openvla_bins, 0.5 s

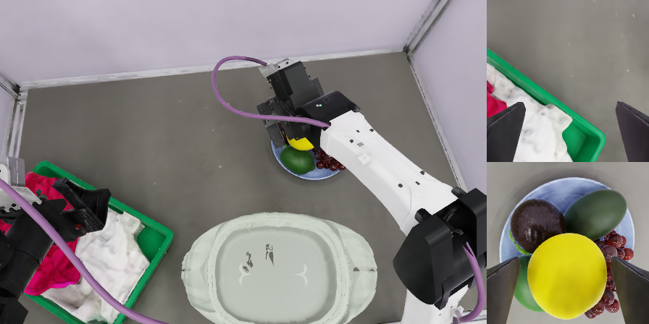R 129 -87 738, 5 -22 97, 90 -42 -14, 87. L -281 60 545, 3 -64 77, 95 -22 -22, 87. Camera 757, 0 -38 -93

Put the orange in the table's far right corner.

128 128 128 128 128 128 255 128 128 128 128 128 128 255
